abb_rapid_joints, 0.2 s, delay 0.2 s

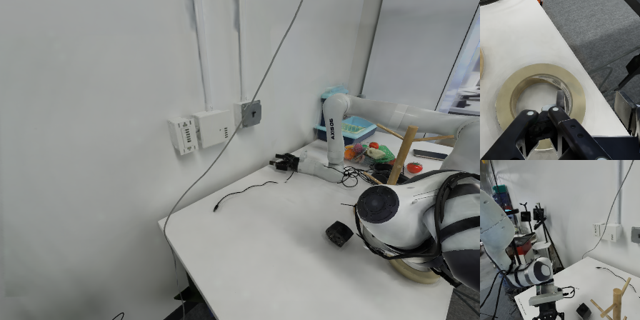R joints 8 26 -2 -132 -41 121 -23, 393 -89 75, -35 -61 -71, -88 47 3, 55. Camera 452 456 553, 70 -54 -48, -63 -78 -5
MoveAbsJ [7.5,26.3,-2.0,-132.3,-40.9,121.5,-23.3], vmax, fine, tool0;
g_MoveTo 55.3;

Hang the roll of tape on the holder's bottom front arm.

MoveAbsJ [8.4,26.4,-2.8,-132.3,-42.2,122.0,-21.9], vmax, fine, tool0;
g_MoveTo 56.0;
